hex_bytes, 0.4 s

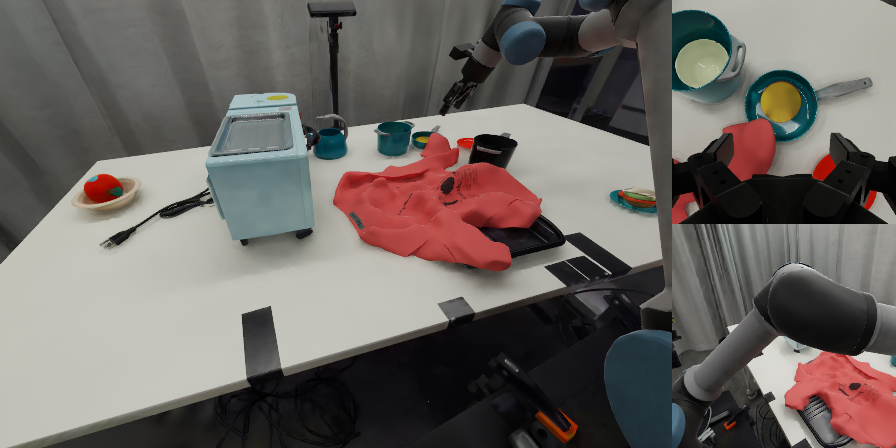R 353 272 906, -29 91 30, 72 0 69, 85. Camera 407, -2 63 78, 100 4 0

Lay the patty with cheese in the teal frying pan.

done
